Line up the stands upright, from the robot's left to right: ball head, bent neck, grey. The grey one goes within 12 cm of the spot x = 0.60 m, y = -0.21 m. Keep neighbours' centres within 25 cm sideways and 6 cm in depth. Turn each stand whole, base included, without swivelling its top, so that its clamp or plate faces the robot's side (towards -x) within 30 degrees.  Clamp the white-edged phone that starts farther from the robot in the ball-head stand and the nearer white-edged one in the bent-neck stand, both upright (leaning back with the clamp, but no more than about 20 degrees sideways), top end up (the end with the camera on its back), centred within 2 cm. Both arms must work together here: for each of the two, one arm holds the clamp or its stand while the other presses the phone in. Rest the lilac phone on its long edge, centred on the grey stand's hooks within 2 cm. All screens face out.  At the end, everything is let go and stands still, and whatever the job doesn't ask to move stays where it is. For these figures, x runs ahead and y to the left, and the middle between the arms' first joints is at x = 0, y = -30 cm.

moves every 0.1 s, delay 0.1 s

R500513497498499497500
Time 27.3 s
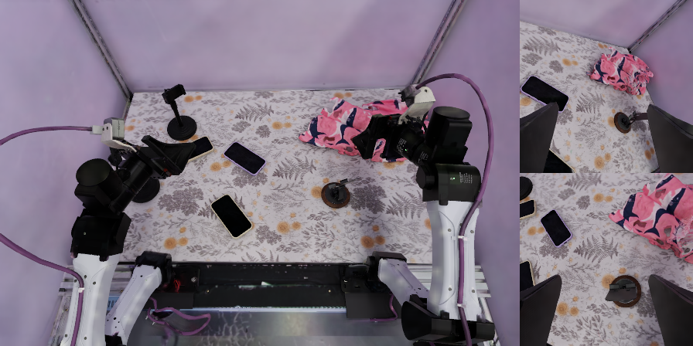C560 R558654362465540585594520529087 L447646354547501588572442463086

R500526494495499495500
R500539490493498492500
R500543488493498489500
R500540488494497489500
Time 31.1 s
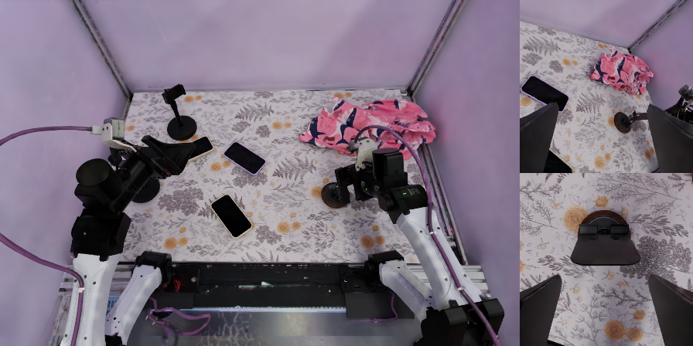C560 R557705355477571566594498534087 L447646354547501588572442463086

R495509514503502502500
R496511513502502502500
R496512510
R497510507
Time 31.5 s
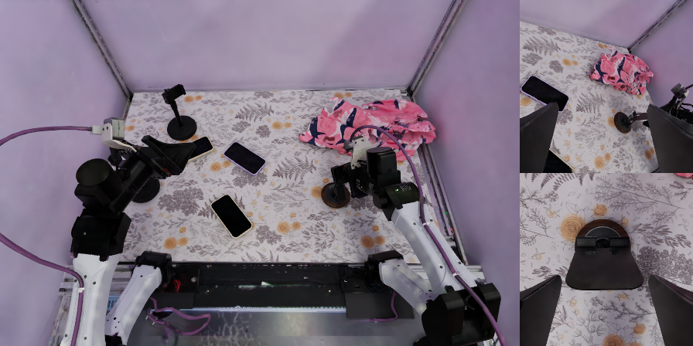C560 R556708359477570567594497535087 L447646354547501588572442463086

R497508506500502502500
R497508505499502502500
R497510505499502502500
R497511505498502502500
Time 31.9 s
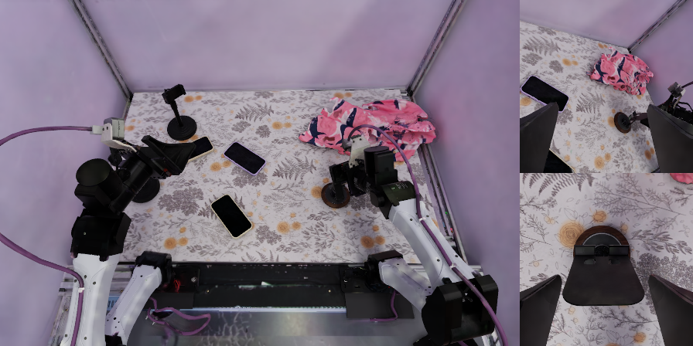C560 R555710361477570568594497535087 L447646354547501588572442463086

R498509503499502502500
R499507501499502502500
R499505499499502502500
R499504498499502502500
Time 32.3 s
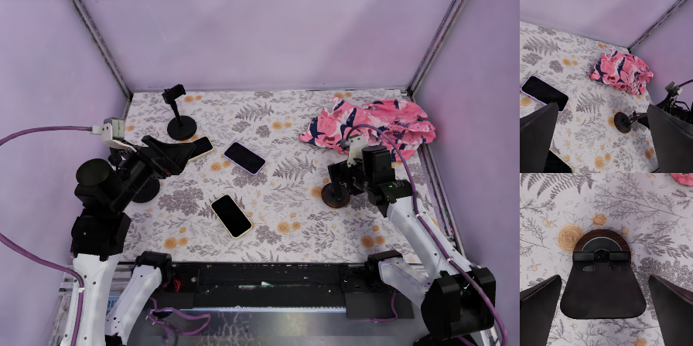C560 R555711362477569568594497535087 L447646354547501588572442463086

R500504498498502501460
R500505497498502501460
R500504498498502501460
R500504497498502501460
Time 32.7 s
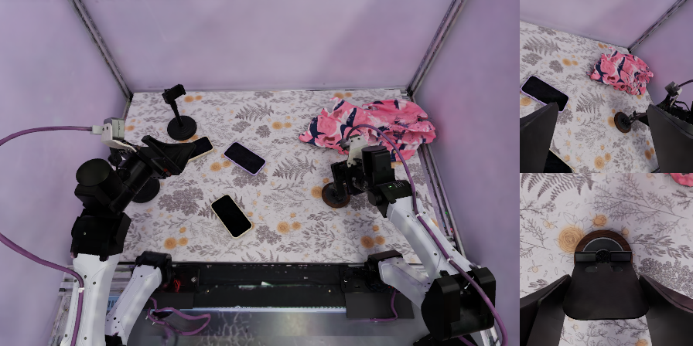C560 R554711363477569568594497534068 L447646354547501588572442463086

R500504497498501501460
R500504497498501501460
R500504497
R500504497
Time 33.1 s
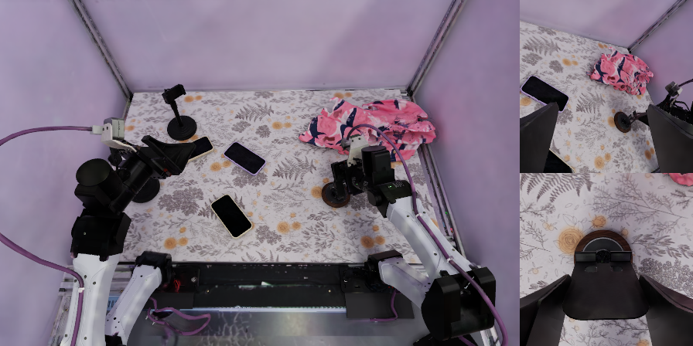C560 R555711363478569569595498532068 L447646354547501588572442463086

R500504497
R500504497
R501504497
R501504497
R501504497
R501504497
R501497496
R501491496
R501481496
R501472496
R501462497499498499490
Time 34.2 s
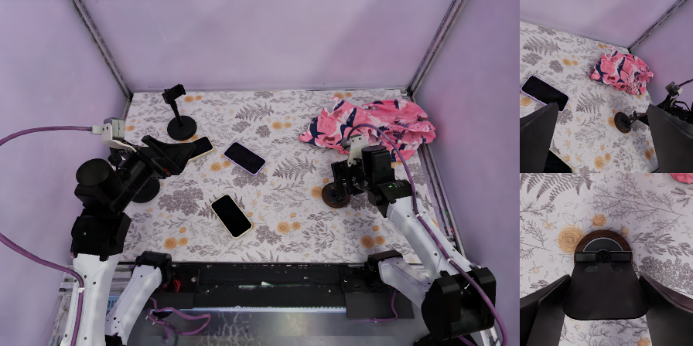C560 R555711362478570568595499532068 L447646354547501588572442463086

R500453502502496500490
R498451508505491500490
R496453511507486501490
R496463511507480500490
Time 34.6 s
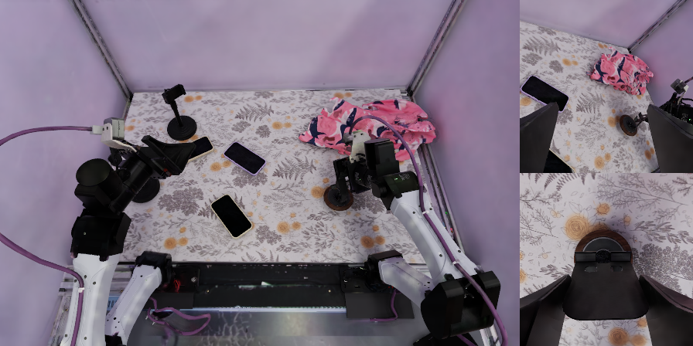C560 R555704360477574563594501534068 L447646354547501588572442463086

R495469511508474500490
R493472511508470500490
R492472512510468501490
R490471513511465501490
